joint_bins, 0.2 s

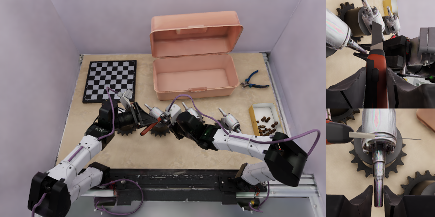R joints 57 81 42 0 8 4, 225 -1 97, 54 57 -62, 74 -67 3, 16. L joints -20 56 30 2 38 -54, 221 84 185, 45 -83 -33, -15 -43 89, 31. Camera -145 12 977, 47 3 -88, 2 -100 -3

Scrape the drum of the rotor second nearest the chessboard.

128 128 128 128 128 128 0 141 123 128 123 126 128 0
